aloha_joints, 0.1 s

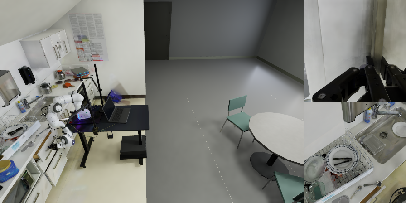R joints 55 75 24 -105 -117 85 76, 312 453 -118, 97 -2 -25, -25 -1 -97, 16. Camera -948 1936 1553, -5 -83 -56, -100 6 0
[0.965, 1.306, 0.411, -1.825, -2.047, 1.476, 1.329, 0.18]

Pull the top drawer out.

[1.066, 1.339, 0.491, -1.844, -1.954, 1.370, 1.384, 0.01]
